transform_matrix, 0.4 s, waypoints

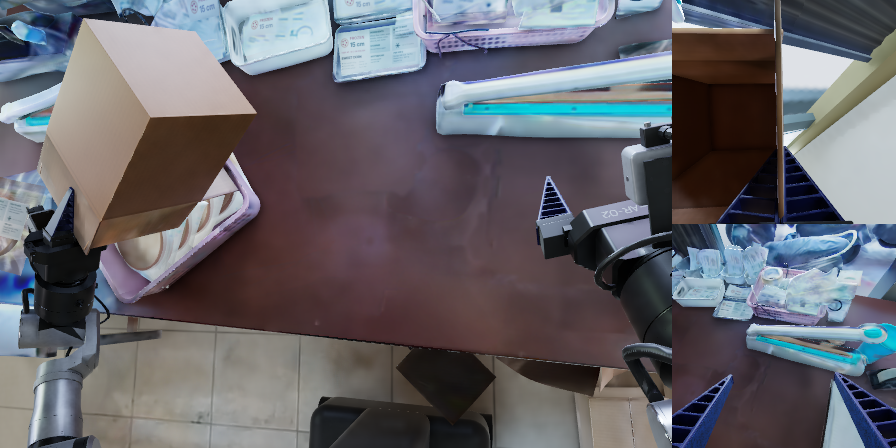R 438 -328 344, 77 19 -61, 25 -97 1, 103. L 426 357 288, 76 -39 52, -35 42 84, 4. Camera 298 -198 900, 14 25 -96, 5 -97 -25
right matrix: 0.587 0.250 0.770 0.438 0.157 -0.968 0.195 -0.328 0.794 0.007 -0.607 0.344; gripper: 0.103
left matrix: 0.543 -0.354 0.761 0.426 0.820 0.420 -0.389 0.357 -0.182 0.835 0.519 0.288; gripper: 0.004

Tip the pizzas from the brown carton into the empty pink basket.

left matrix: 0.538 -0.354 0.765 0.424 0.821 0.424 -0.382 0.355 -0.189 0.834 0.519 0.282; gripper: 0.000
